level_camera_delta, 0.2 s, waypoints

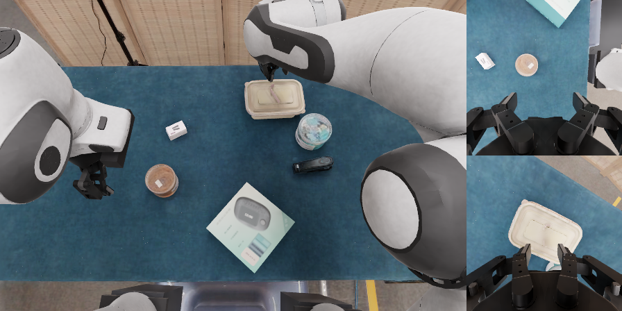R 123 664 503, 0 100 0, 88 0 48, 42. L -242 548 182, 1 100 -6, -6 -6 -100, 85. Camera 849, 0 93 36, 100 0 0

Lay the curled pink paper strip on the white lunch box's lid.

R499502498500500500501
